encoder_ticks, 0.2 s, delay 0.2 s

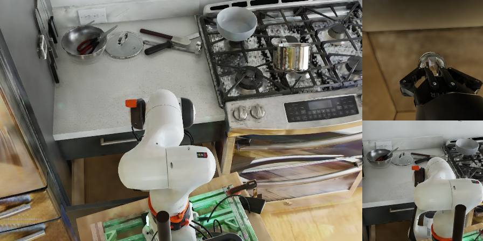R joints -13 99 3 -95 10 196 -12, 356 -79 -429, 0 0 -100, 21 98 0, 25. Camera -626 161 1381, 59 -19 -78, -30 -95 0
1898,3177,2083,964,2160,4273,1916,25

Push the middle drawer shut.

1886,3061,2089,807,2160,4315,1913,0
